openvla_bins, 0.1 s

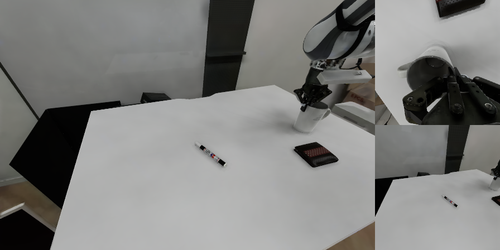R 489 -70 631, 6 79 61, -100 3 6, 6. Camera 427, 2 -79 -61

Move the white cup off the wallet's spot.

128 127 128 128 128 128 115
